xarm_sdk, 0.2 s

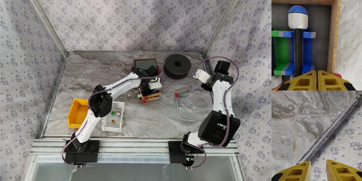R 339 -440 189, 48 -19 -86, 66 -57 49, 18. L 326 -85 89, 9 -22 -97, -95 -32 -2, 0. Camera -138 -15 952, 49 1 -87, 1 -100 0
right.set_servo_cartesian([339.2, -439.8, 189.3, 150.3, -8.4, 54.2])
right.set_gripper_position(162)
left.set_servo_cartesian([326.0, -85.4, 88.7, -179.1, -13.8, -71.7])
left.set_gripper_position(0)

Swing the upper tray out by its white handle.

right.set_servo_cartesian([339.2, -439.6, 189.4, 150.3, -8.5, 54.2])
right.set_gripper_position(160)
left.set_servo_cartesian([318.0, -64.2, 78.1, -180.4, -9.3, -76.5])
